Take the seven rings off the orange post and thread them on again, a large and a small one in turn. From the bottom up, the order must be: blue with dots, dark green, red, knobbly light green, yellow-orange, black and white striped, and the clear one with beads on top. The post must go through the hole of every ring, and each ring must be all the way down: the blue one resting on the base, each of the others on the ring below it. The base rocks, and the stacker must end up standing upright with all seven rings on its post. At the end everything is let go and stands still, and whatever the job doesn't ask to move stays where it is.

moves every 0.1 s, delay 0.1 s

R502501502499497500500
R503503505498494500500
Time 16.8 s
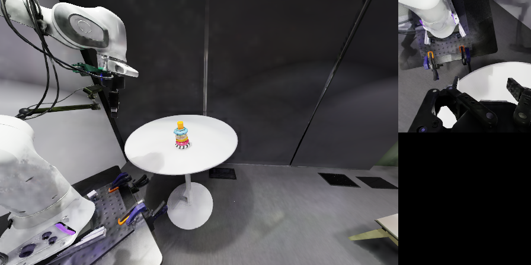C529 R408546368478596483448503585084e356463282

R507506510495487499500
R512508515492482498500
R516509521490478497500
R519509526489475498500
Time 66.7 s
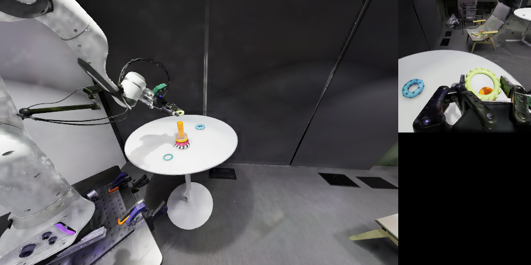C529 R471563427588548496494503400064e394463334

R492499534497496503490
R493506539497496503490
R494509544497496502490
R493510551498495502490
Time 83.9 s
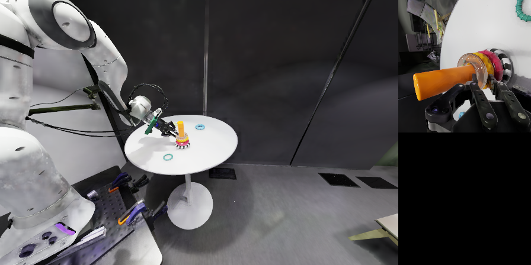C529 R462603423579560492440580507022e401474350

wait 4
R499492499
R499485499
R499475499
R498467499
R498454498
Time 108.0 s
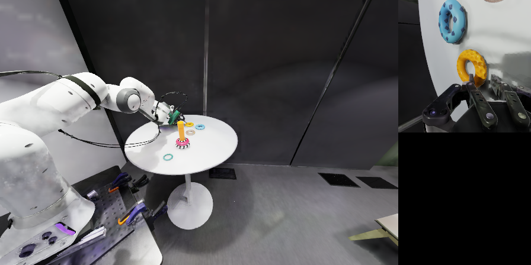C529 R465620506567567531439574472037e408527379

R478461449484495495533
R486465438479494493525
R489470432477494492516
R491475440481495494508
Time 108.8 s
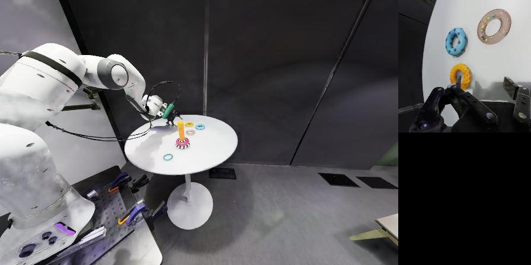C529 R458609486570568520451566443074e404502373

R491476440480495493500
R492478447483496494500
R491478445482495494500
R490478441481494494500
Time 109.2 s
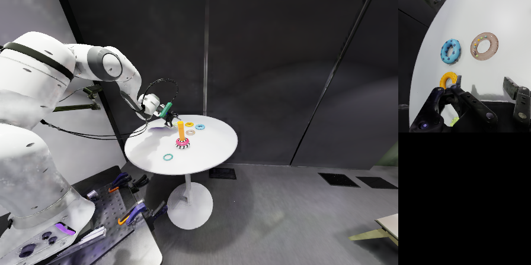C529 R458607474573567513459558430074e403495369

R491480448484496494500
R491480445483495494500
R492480442481494493500
R493482450484495494500
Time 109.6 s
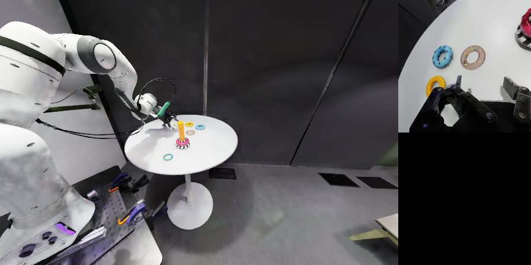C529 R456605463575566507466547419074e401489366

R493482447483495493500
R493482443481494492500
R494483451484495493500
R494483448483494492500
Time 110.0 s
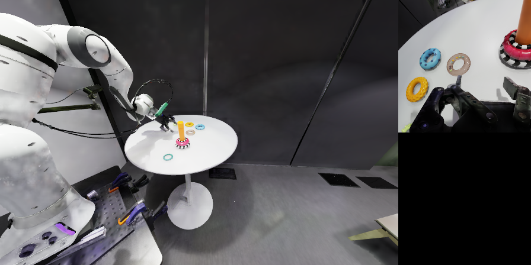C529 R455605452578563500473534410074e399485363

R496482447483493492500
R497483453485494493500
R497483454486494493500
R497482458487494493500
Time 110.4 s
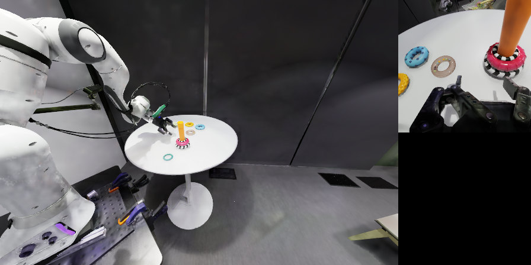C529 R454606441580559495480520404074e398482360

R497482460488495493500
R497482464490495494500
R498481472493497495500
R499481475494497495500
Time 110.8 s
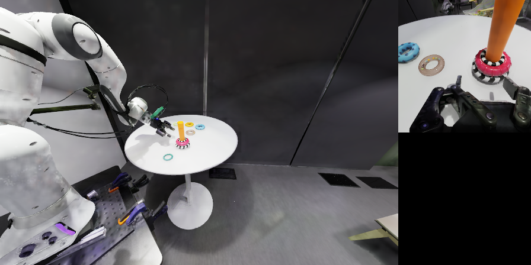C529 R454606433583556493485510402074e396480359

R500481476495498495500
R500482477495498495500
R499483477495498495500
R499483479495498495500
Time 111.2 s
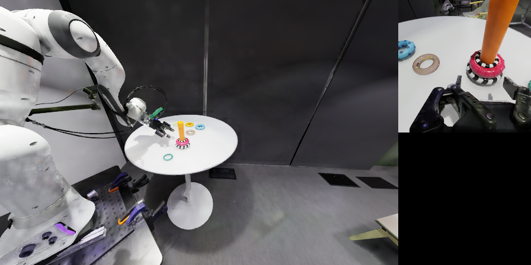C529 R454606430583555492487505401074e396479358

R499482479496498495500
R500482480496498495500
R500482482497498495500
R500482484498498496500
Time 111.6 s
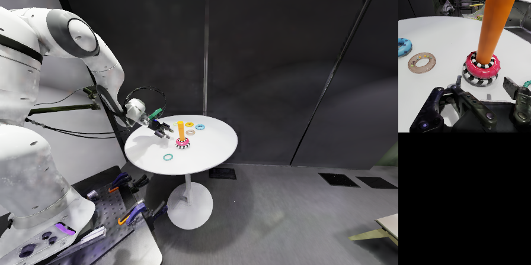C529 R453606427584553491489501401074e396478357

R500482486499499496500
R500482487499499496500
R500482488499499496500
R500482488499499496500
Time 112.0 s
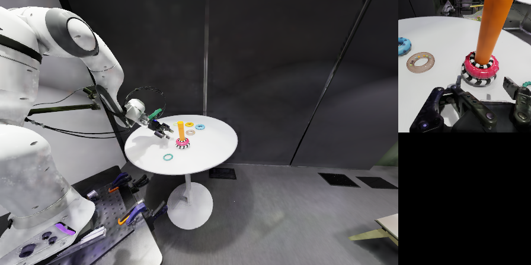C529 R453605426585553491489500401074e395478357

R500484490
R500489492
R500494495
R500499498
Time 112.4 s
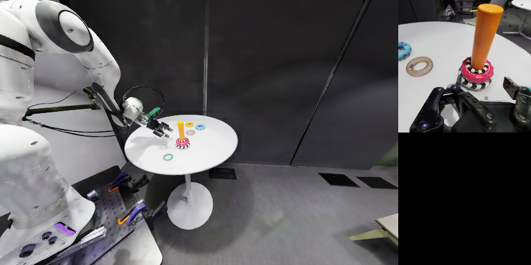C529 R453601424586550492490500400074e394475354

hold
R501503502
R501503502
R501503502
R501503502
R501503502
R501503502
R501503502
R500503503
R500503503
R500502503
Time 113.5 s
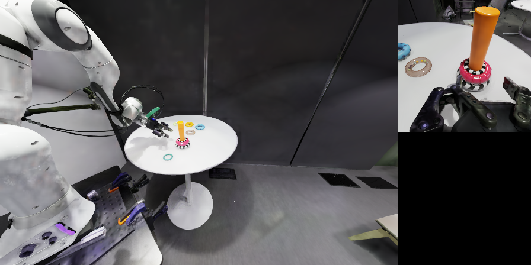C529 R453601423586550491491499400074e394475354

R500501503
R500500502
hold
hold
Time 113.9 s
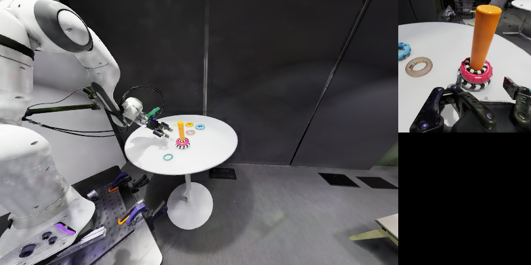C529 R454601424586550492490500400074e394475354

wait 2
R507502499
R514504498
R527508497
R536512497
R529512498
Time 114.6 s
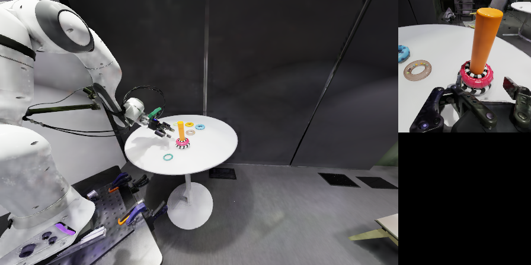C529 R458601423587548491490500400074e395476355

R527513498501500503500
R524513500501500503500
R522512500501500503500
R520512500501500503500
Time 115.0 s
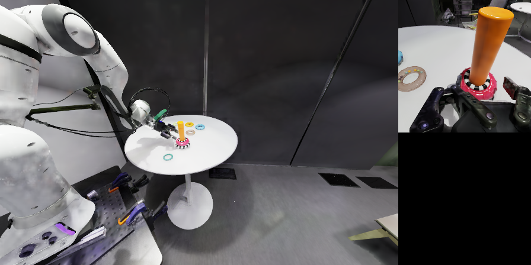C529 R467604422587548491490500401074e399478356

R516513501501500503500
R512512501501499503500
R509512502
R508511501
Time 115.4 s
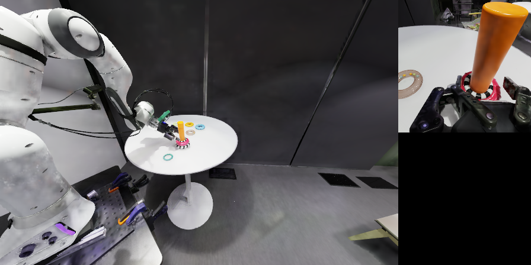C529 R471606422587548490489499401074e401479357

R507511501
R506510501
R505511501
R504511502
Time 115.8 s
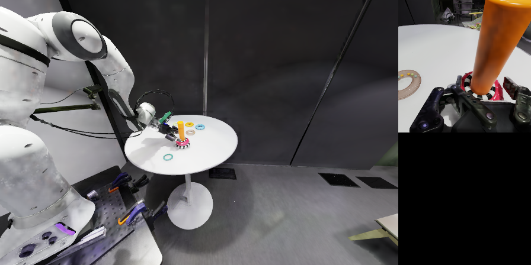C529 R473608421587548491490499401074e402481358

R503509502
R502507501
R502505501
R502504501
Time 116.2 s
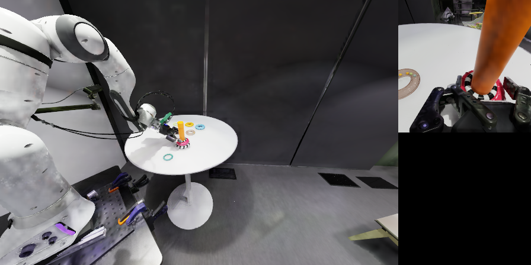C529 R474610422587548491490499401074e402482359

R502503501
R501502500
R499502499500500501470
R498501499500500500470
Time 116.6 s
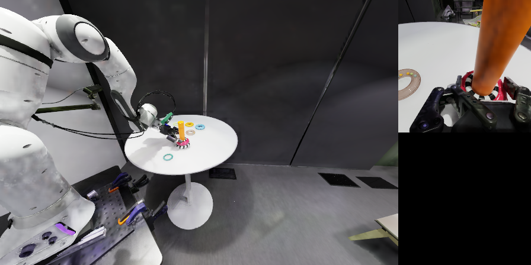C529 R475610422586550491490500401073e403482359

R498502498500500500473
R497503496499500501482
R497504496499500501485
R497504496499500501485
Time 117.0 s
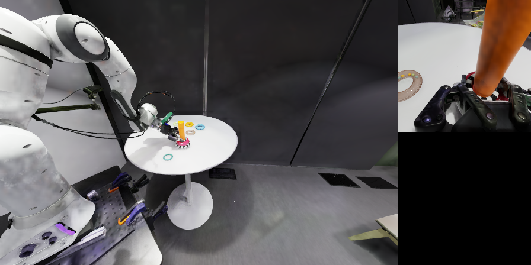C529 R475610423586550492490501400059e403481358

R497504496499500501485
R497503496
R497503496
R497503496
R497503496
R497503496
R497503496
R497503496
R497503496
R497503496
R497503496
R497503496
R497503496
R496496496
R496489495
R495478494
R495466494
R496446494
R497429494
R497418493
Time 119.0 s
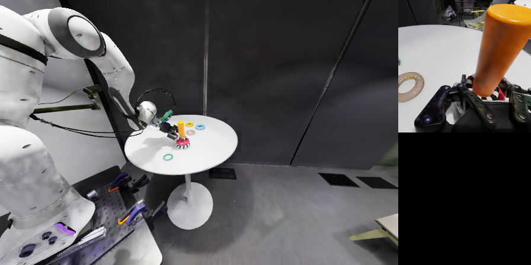C529 R475604423586550492491501400059e402478355

R496414491
R495415489
R494417487
R492421493
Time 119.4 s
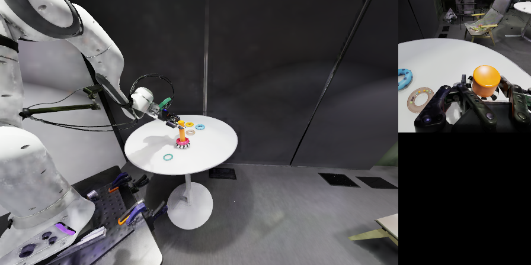C529 R475583424586550493491502400059e398469344

R489424500
R485444513
R483464525
R482480536498503500490
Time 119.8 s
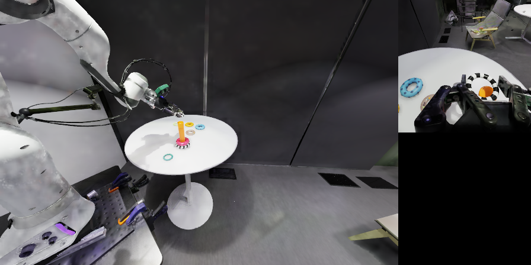C529 R473564427586550494492502400059e393463336

R487490530498503500490
R488499535497503500490
R488505538497503500490
R487507543497504500490
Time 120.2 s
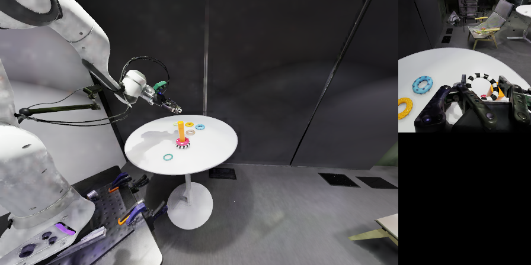C529 R468562436586550495493503400059e393465340

R488505537497504500490
R489513534497504500490
R490521531498503500490
R490527531498503500490
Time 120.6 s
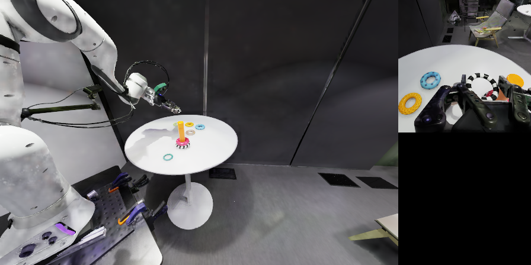C529 R465567446586550495493502400059e395471348

R492521524498504500490
R494524519499504499490
R495529515500504499490
R496534512500504498490
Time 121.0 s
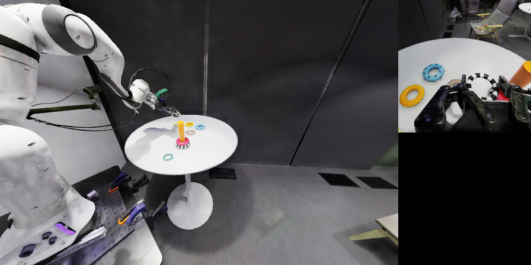C529 R463577452585552494493500400059e396478356

R497526510500503498490
R498527511500502497490
R500528511501502497490
R500533512501502496490
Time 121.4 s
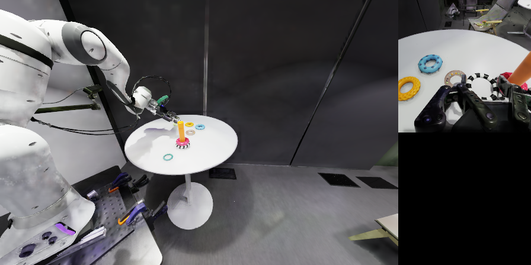C529 R461589453585553492491499400059e398484362

R501525511501501496490
R501528513501501496490
R501530513501500497490
R501533514501500497490
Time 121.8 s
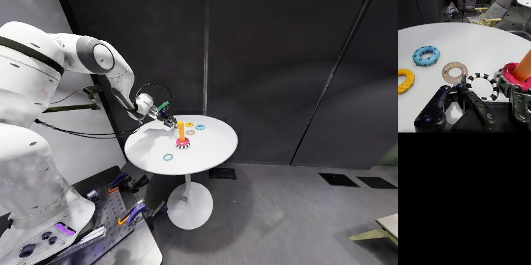C529 R461601453585552491490499401059e399490367

R501533514502500497490
R501529514502500497490
R501522514502500497490
R501515513501500496490
